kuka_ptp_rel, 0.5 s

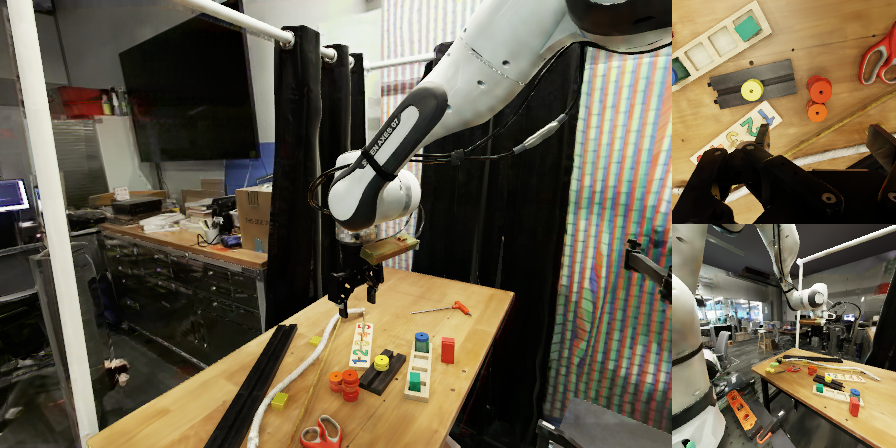R joints 7 15 -7 -123 3 138 -1, 572 4 208, 0 0 -100, 0 100 0, 81. Camera 108 480 561, 72 -65 -22, -68 -73 -5

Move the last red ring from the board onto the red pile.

PTP_REL {A1 -0.15, A2 -0.07, A3 0.13, A4 -0.02, A5 -0.06, A6 -0.04, A7 0.02}
GRIP(81.6)
